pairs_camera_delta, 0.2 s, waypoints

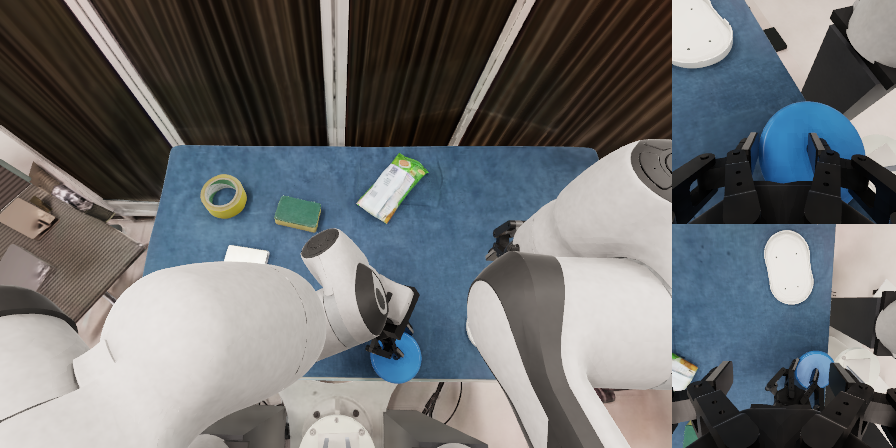R 245 95 544, 2 40 92, -3 92 -40, 85. L 137 242 749, 50 65 58, -47 76 -45, 43. Camera 846, 0 -38 -92

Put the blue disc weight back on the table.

L: position x=-2 y=+2 z=-1 rotation rx=-0.2 ry=+0.0 rz=+0.3 grip=-40
